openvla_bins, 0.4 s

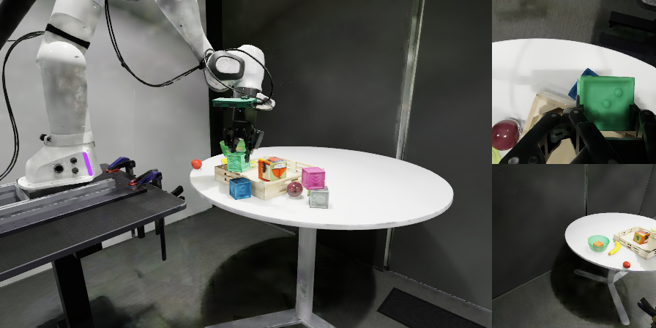R -20 -18 959, -12 99 3, -86 -12 50, 48. Camera 355, 0 -97 -26

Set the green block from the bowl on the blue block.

128 128 126 127 129 128 24
